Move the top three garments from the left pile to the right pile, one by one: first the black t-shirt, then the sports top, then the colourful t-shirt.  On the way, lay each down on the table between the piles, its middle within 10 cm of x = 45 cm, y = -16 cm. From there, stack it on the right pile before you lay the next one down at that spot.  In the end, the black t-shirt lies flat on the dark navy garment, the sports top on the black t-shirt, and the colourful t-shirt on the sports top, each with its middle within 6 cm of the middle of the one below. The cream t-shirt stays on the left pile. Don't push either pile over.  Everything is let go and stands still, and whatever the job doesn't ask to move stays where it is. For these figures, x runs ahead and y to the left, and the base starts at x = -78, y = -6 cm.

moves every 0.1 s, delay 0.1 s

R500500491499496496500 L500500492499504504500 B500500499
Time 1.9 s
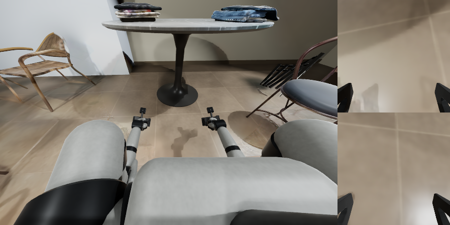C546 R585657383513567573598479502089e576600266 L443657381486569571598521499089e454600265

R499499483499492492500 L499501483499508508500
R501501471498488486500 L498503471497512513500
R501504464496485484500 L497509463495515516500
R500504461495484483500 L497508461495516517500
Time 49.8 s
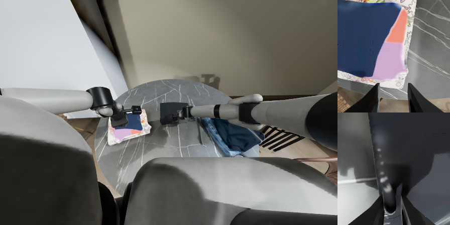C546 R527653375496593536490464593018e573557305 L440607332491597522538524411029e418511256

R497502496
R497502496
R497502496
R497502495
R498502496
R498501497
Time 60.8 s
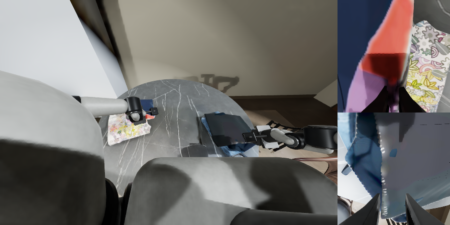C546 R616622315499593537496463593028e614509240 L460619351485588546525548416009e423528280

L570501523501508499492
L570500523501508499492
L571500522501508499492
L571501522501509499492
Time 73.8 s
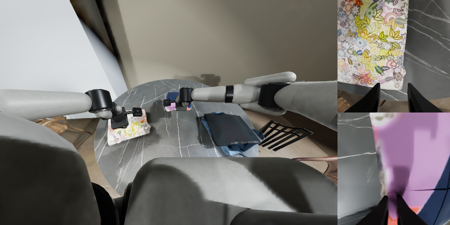C546 R523617374499589546501454589009e581539304 L442607330492597523534524409029e419510255

R535501485 L496518502502500501500
R543499481501500500492 L495533502503500501500
R549497478 L497544501503500501500
R557499474501500500492 L497552500503500501500
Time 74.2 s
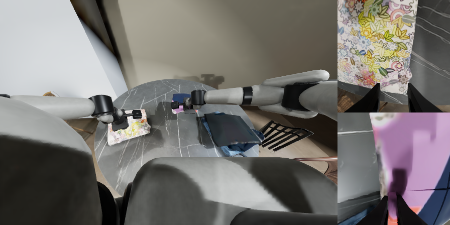C546 R536617367499588547499453588009e592535297 L439614332489595528533530411029e418513258

R562498473 L498556500503501501500
R564497473502500499492 L500549500
R563496473 L503541500
R562495474503500500492 L504527502
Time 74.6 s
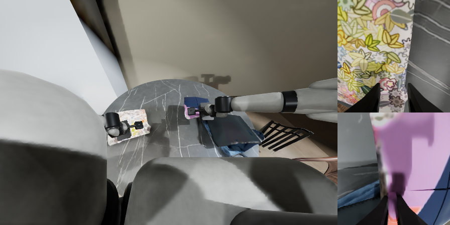C546 R562618353499588547498453588009e608525279 L437636332487594531533533412029e417524267

R562494473 L504519502
R564495473502500499492 L502512504
R563495473 L501508510
R562495472502499500492 L499503514
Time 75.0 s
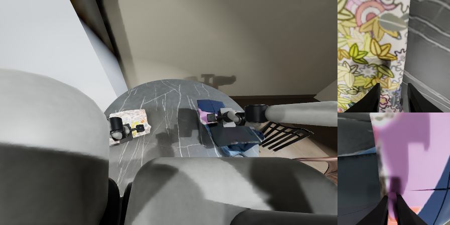C546 R582617343498587549498451587009e614518263 L436641333487594531533534412029e418529271

R562496472503499499492 L499502513
R565501472501501498492 L499500513
R560506472 L499500513
R544520478495500499492 L502508507
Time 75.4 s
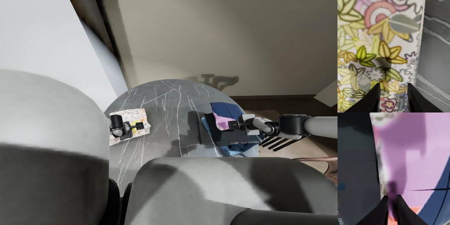C546 R605617332497586551497449586009e616512248 L435642337487594531533534412029e418530273

R531532483491499499492 L503515503
R511536490489498500492 L505515497500500499493
R499532497490498500492 L506509497501500499493
R496524499493499500492 L505506497500501499474
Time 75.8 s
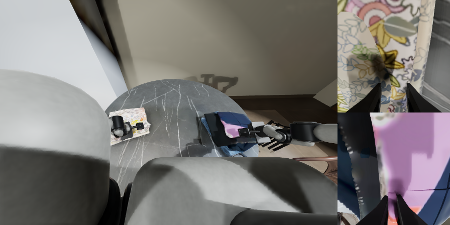C546 R617628326499591541497459591009e617515250 L434645339487594533533535412025e419533274

R499516500495499500492 L506505497499501499476
R501508498497500500522 L506505496498501499487
R501502499498500500522 L505505495498500499489
R500501499499500500518 L505501495498500499490
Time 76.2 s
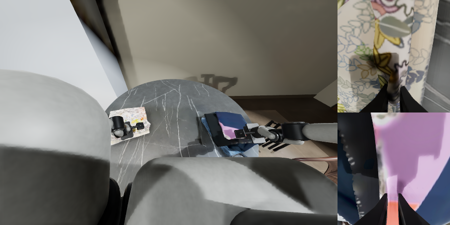C546 R617633326499593538495462593019e617518254 L434645340487593534533537413011e419533274

R500501498 L505497496499501499490
R499498498 L504489496499501499491
R500495497 L502482496499500499492
R501489495 L500473497500500500492
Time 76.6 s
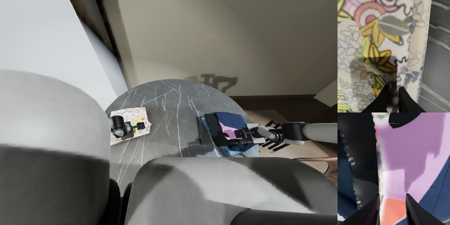C546 R617633326499593537495463593029e617517254 L437643338489594533532535412009e419531273

R500482495 L496463503
R501476493 L496456506503499502492
R502472492 L496453506504499502492
R501474493 L496455505504499501492
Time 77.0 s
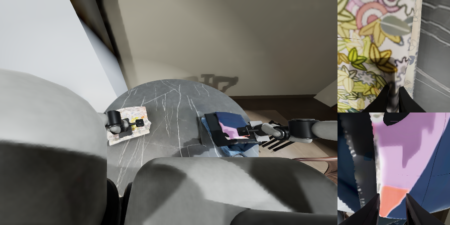C546 R617625325499593537496463593029e616514249 L437631337489594533531535412009e418524268

R502478494 L495460505503499501492
R500489494 L495476503
R500497496 L497489503
R499501497 L498495502
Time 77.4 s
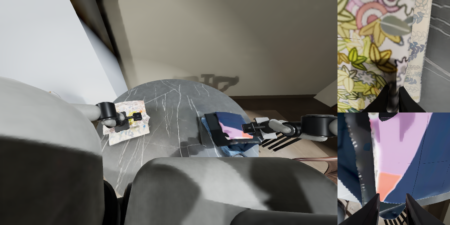C546 R617618324499593538497462593029e615510243 L437620338488593535532537413009e418517263

R499501496 L498495502
R499501496 L498495502
R499501496 L499495502
R499501498 L499496502
L499497502
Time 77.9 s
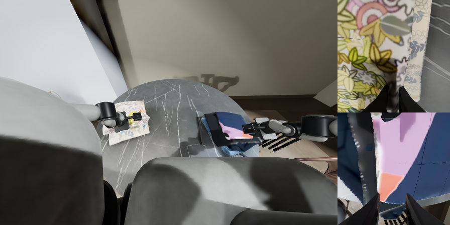C546 R617618324499593537496463593029e615510243 L436620338488593535532537413009e418517263

L499497502
L499498501
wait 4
L508499503
L516500506500502500492
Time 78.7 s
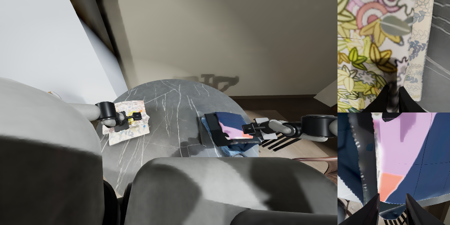C546 R617618324499593537496463593029e615510243 L436620338487593535532538413009e418517263

L530500512501504500492
L540499516501505499492
L549499518501505499492
L555500518500506499492
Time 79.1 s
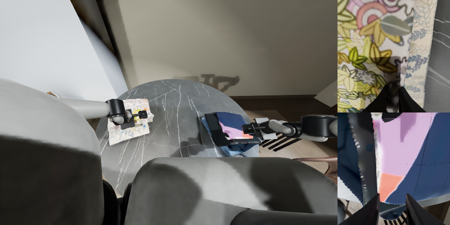C546 R617618324499593537496463593029e615510243 L445619342486592537529539413009e420520269

L564502520500507498492
L568501522500508498492
L568501523500508499492
L566502522500507499492
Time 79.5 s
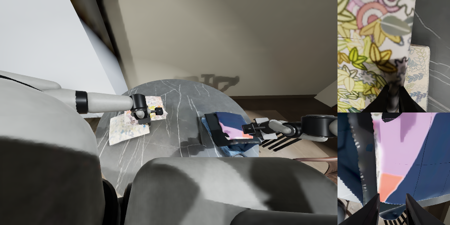C546 R617618324499593537496463593029e615510243 L468619350490592539521540411009e426527283

L568502522500507499492
L569501521500507499492
L570501521499508499492
L570500521500508499492
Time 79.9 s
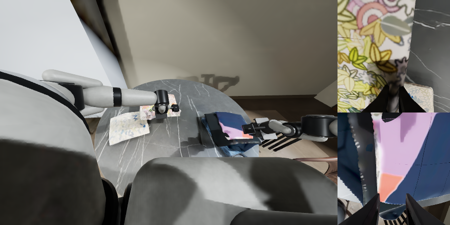C546 R617618324499593537496463593029e615510243 L492619359493591540514541410009e440534298

L566510520500507499492
L563520519500507498492
L543541510498505498492
L527556500496503498492
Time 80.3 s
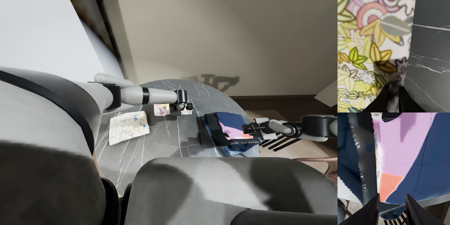C546 R617618324499593537496463593029e615510243 L514624368495591541507542409009e457542307

L512558495496501499492
L505552494496501499492
L506539496497501499492
L509530497
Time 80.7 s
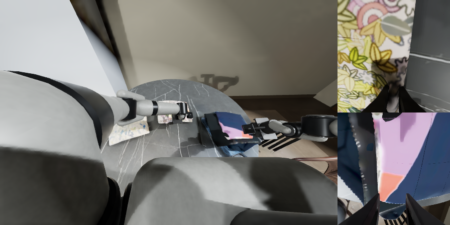C546 R617618324499593537496463593029e615510243 L516646368496593537507537407009e464554307

L510521497
L508515497
L507507497499501499522
L507502498499501499522
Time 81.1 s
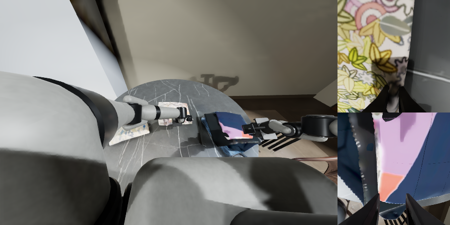C546 R617618324499593537496463593029e615510243 L517653368496593537506537407010e467558307

L506500498499501499518
L504501498
L504501498
L504501497
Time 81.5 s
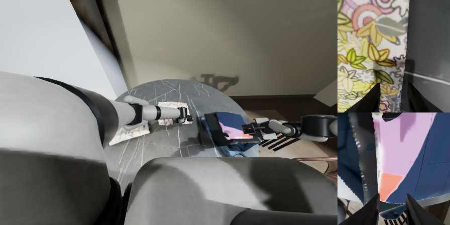C546 R617618324499593537496463593029e615510243 L517653368496593537506537407029e468558307

L503501498
L503501498
L502500498
hold
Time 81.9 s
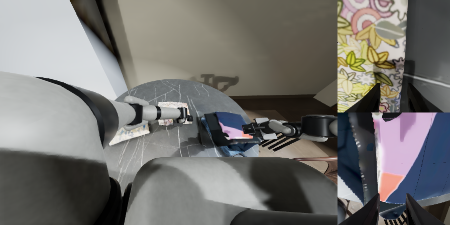C546 R617618324499593537496463593029e615510243 L518653368497593537506537407029e468559307

hold
R493498502 L500494498
R487498504 L500489497
R477498508499500501500 L501477496
R472497513 L495469498
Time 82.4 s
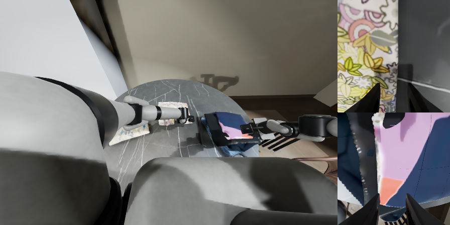C546 R614618324499593536496464593029e615510244 L521651366499594535505535407029e467557307

R460496518499500500500 L494457499
R453496521498500500500 L494450498
R446496525 L492441500
R444495527499499500500 L489436501
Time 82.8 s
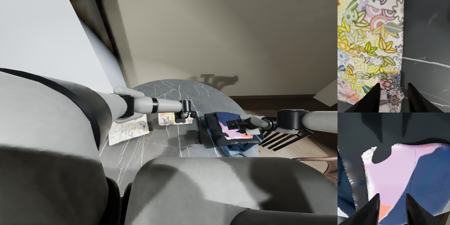C546 R597618332499594534496466594029e615512253 L521633363499594535505535406029e460546307

R441497525498499501500 L469445499500497501500
R440498525497499501500 L451456497499496501500
R441499524 L433476496498494502500
R440501522497499501500 L428487495498493502500
